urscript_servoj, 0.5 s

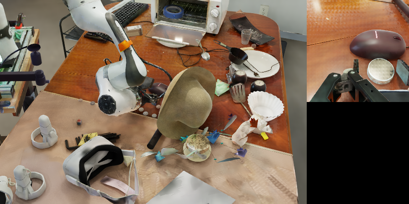R joints -18 67 -22 -85 90 102 32, 626 -195 23, 47 73 -49, 84 -54 -1, 64. Camera 560 -1400 1009, 5 76 -65, 100 -6 0
servoj([-0.3191, 1.1746, -0.3764, -1.4782, 1.5645, 1.7728, 0.5523])
rq_move(71)

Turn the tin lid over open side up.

servoj([-0.3128, 1.1752, -0.3653, -1.4859, 1.6039, 1.8112, 0.5367])
rq_move(69)
